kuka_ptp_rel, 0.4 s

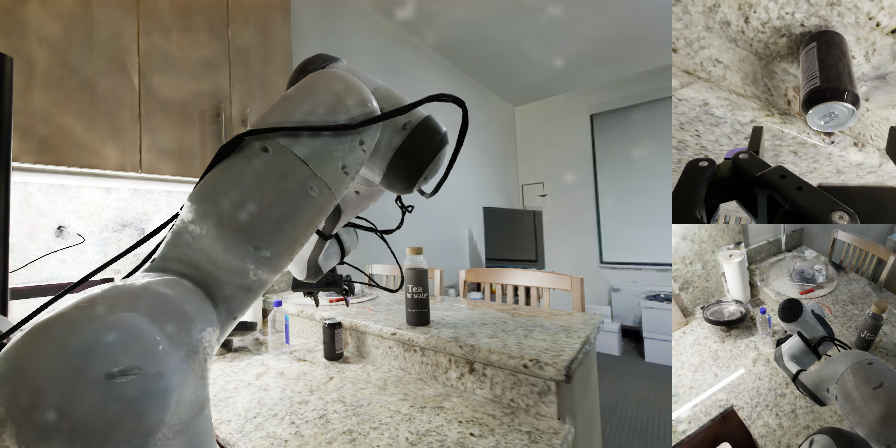R joints -34 41 72 -116 -79 145 55, 592 377 352, 49 25 -83, -50 86 -3, 88. Camera -89 -318 567, 71 70 3, 70 -71 -4

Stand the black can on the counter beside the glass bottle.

PTP_REL {A1 1.89, A2 1.03, A3 -1.93, A4 0.88, A5 -2.13, A6 0.92, A7 1.27}
GRIP(88.0)
